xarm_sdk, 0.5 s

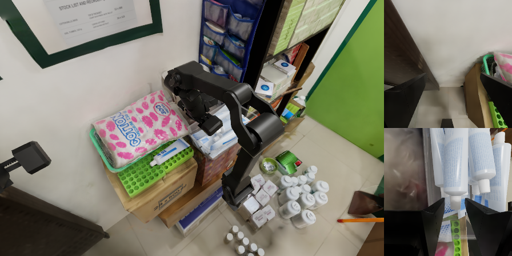R 245 -295 126, -11 -31 -94, -99 5 10, 32. L 351 227 264, 74 -1 -67, -1 -100 2, 86. Camera -65 10 663, 48 -38 -79, -63 -78 0
right.set_servo_cartesian([245.2, -294.5, 126.4, 174.2, -18.2, -91.3])
right.set_gripper_position(316)
left.set_servo_cartesian([351.1, 227.5, 264.3, 178.7, -48.0, 0.7])
left.set_gripper_position(850)

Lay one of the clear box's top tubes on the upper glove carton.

right.set_servo_cartesian([245.3, -294.2, 126.5, 174.2, -18.2, -91.0])
right.set_gripper_position(0)
left.set_servo_cartesian([351.1, 227.5, 264.3, 178.6, -48.1, 0.7])
